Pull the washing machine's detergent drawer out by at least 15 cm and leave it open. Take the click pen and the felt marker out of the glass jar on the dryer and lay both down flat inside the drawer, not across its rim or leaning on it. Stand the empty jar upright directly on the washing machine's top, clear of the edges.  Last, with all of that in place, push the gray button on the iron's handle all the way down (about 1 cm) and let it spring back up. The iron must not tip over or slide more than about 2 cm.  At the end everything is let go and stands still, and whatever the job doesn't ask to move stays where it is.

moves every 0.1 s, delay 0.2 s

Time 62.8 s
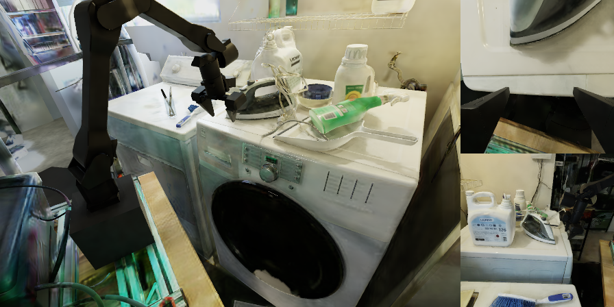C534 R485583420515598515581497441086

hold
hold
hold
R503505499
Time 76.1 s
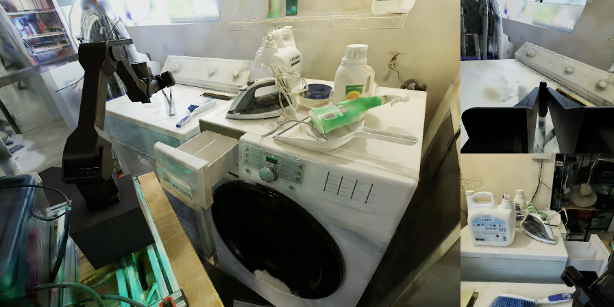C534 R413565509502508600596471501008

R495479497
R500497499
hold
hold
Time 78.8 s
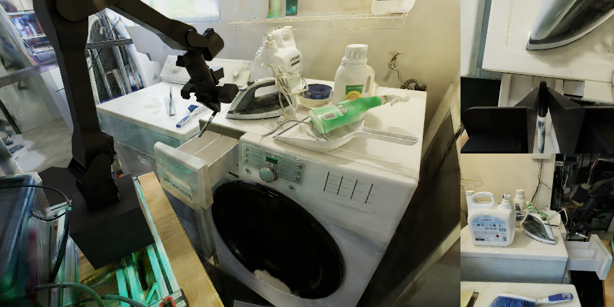C534 R482574417525592530585494448008

R497500481497504504492
R498500494
hold
hold
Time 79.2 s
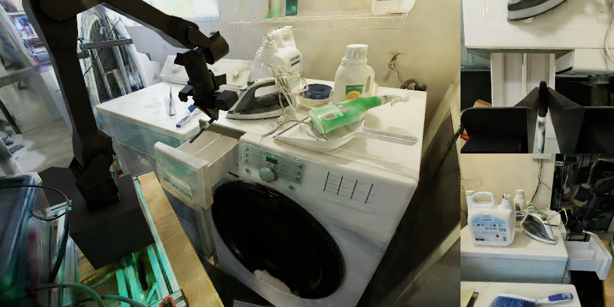C534 R480574406520596521581497441008

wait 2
R502504501
R504517504
R505534506
R506548507
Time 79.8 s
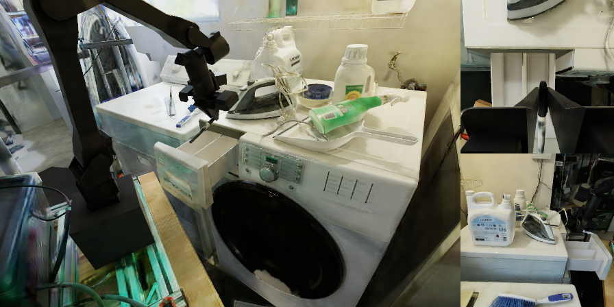C534 R481576407520596522581497441008

R505556506
R502559503
R498557499
R495550496
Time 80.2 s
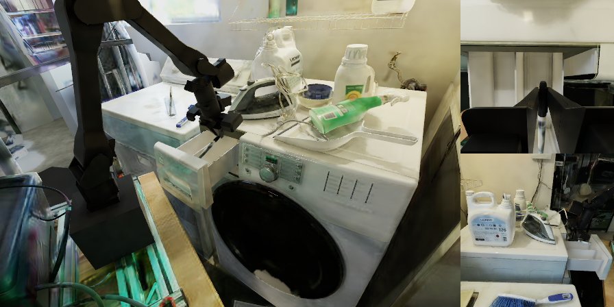C534 R483597409520596521581497441008

R494539495
R496524496
R498510499
hold
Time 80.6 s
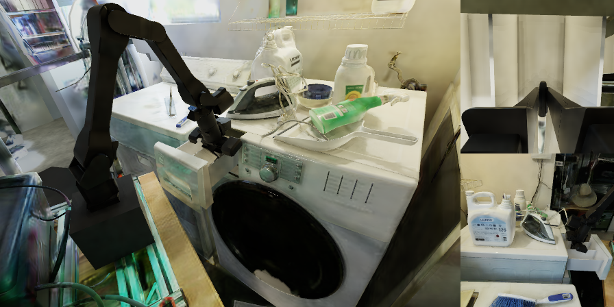C534 R481613407520596522581497441008

hold
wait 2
R500500499500500500514
R500500500500500500512
R501500500501500500511
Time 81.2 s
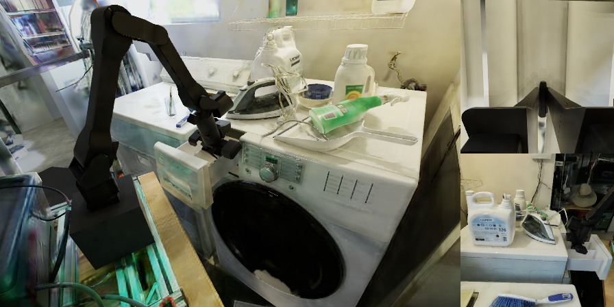C534 R481614407520596522581497441009

R500500501
hold
hold
hold
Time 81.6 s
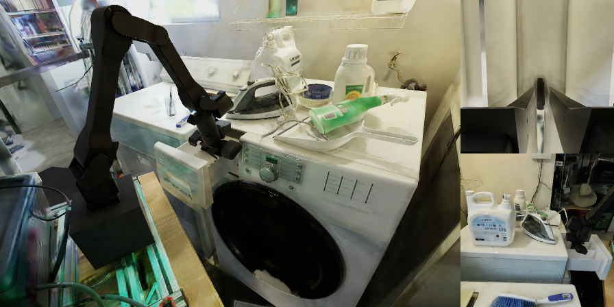C534 R481614407520596522581497441018

R500493500
R500487499
R500484499
R500485500
R500485500
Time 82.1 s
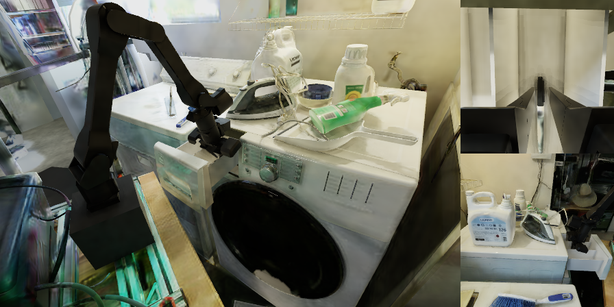C534 R480610407519596522581497441018

R500484500
R500486500
R500486500501500499527
R499486500502500498527
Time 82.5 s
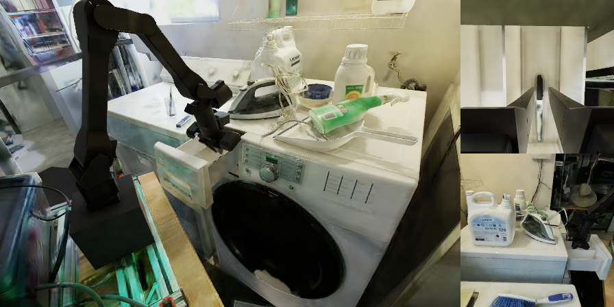C534 R480605406519596522581497441018

R499485500502500498513
R500485500
R500485499502500499500
R500484499502500498500
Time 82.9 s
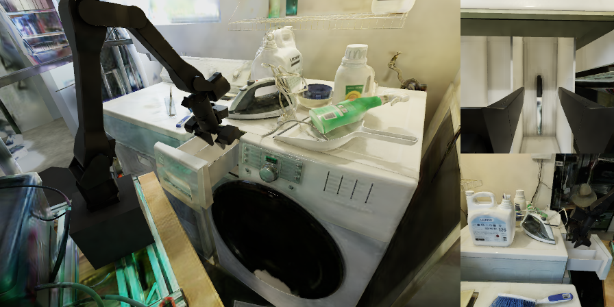C534 R480599406521595524581497441045

R500486499502500498500
R500486500502500498530
R499486500503500498530
R500485500503500498518
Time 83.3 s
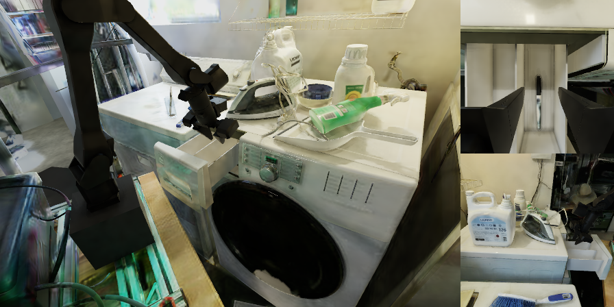C534 R480594406523594526581497441052

R500485500503500498500
R500484500503500498500
R499485500503500498500
R499486500
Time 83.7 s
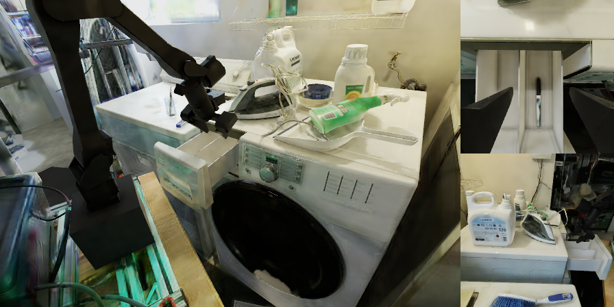C534 R480587406527591531580496441076

R500493499
R500497500
hold
hold
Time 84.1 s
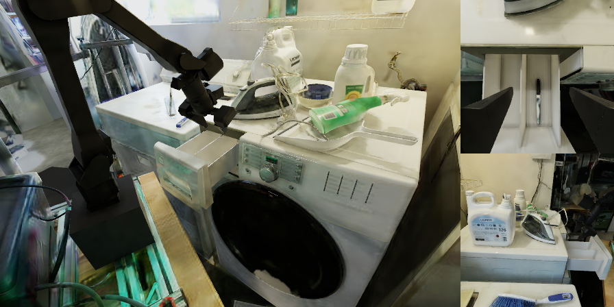C534 R480584406527591532580497440076

hold
R501499505501499499500
R502498518504498497500
R501496537508496495500
R498494557512494493500
R493492572515492493500
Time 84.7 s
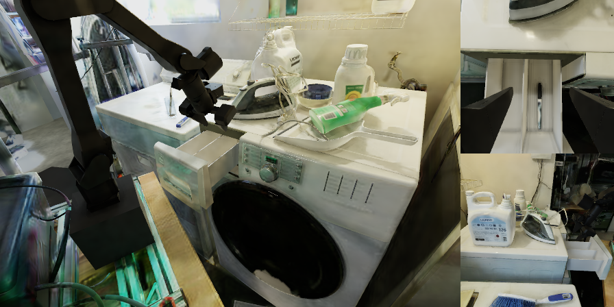C534 R480584413530588537582496443076

R484489583518491493500
R472486590521490493500
R458485594523488495500
R446483591524487497500
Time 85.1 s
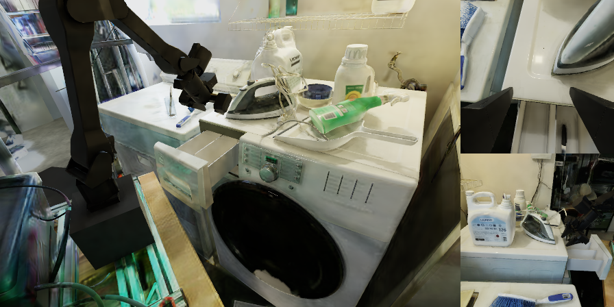C534 R475582445531573560588501453076

R435482584524487499500
R428481574524487501500
R425483561522487503500
R429485547519488504500
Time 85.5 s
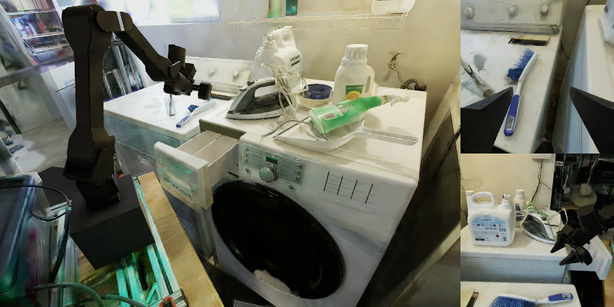C534 R451577479519548585595511472076

R438488534515490504500
R452490522512493503500
R472494512507495502500
R490498505503498501500
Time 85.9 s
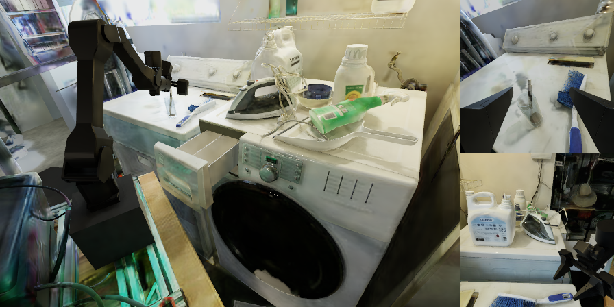C534 R426573495504529596597520490076

hold
hold
hold
hold
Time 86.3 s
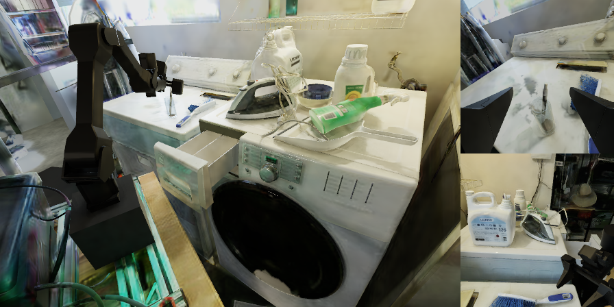C534 R424572496503526597597521491076

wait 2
R501504504503500500467
R501510507505501500467
R501513508506501500481
R501512507506500500500
R501510507506500500500
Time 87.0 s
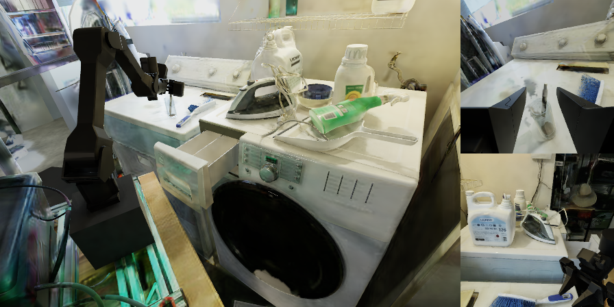C534 R424575499504521598597521492041

R500509506506500500500
R500507507504500500484
R499506507502500500484
R500503508502500500495
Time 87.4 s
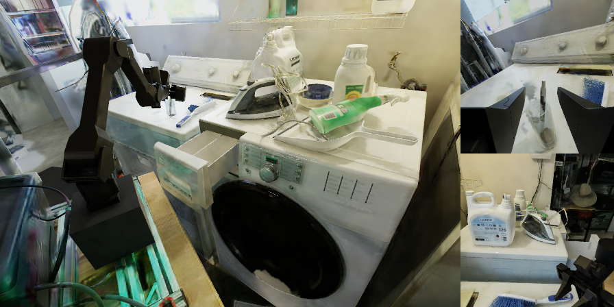C534 R424579501504514599597522493037

R500504507502500500505
R499504506
R499504505
R499502504501500500500
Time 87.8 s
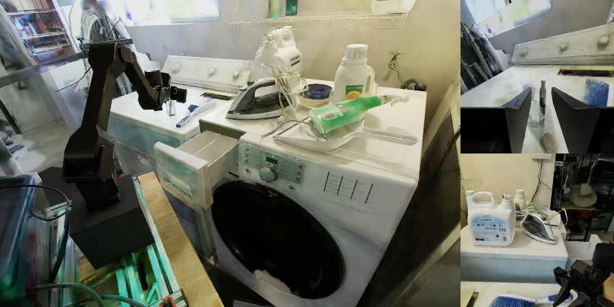C534 R424581504504511599597522494026

R500503504
R500503504501501500500
R500503504
R499503504501500500500
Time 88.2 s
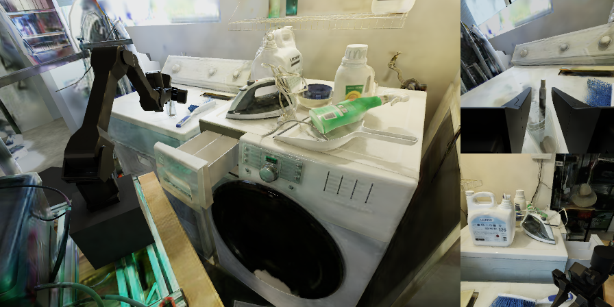C534 R424582506504510599597522494026

R500503504
R499502504
R500503504501500500500
R500502504
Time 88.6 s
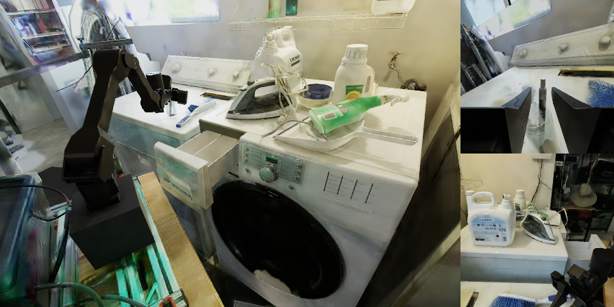C534 R424583508505509600597522494026

R500503504
R498503504501500500500
R500502502
R500501500500500500473
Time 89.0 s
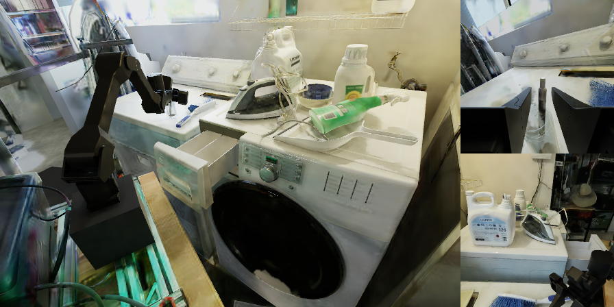C534 R424584510505508600597522494026

R500500500500500500473
R500501500500500500488
R500500500500500500493
R500500500500500500493
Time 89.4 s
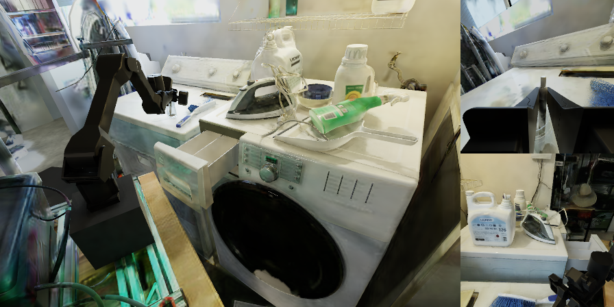C534 R424585510504507600597522494007

R500499500500500500493
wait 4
R502491501
R507469503
R512446504
R516431501
R514434497
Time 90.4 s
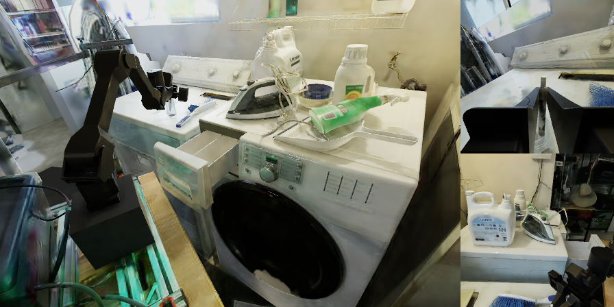C534 R427574511505508600597522494007

R509456495
R504483497
R501498499
R500502500
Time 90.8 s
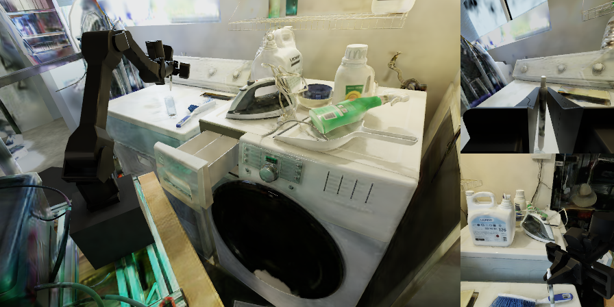C534 R431555510505507600597523494007

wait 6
R502501499
R508505496497502499493
R515510492492503499493
R524515487488505500493
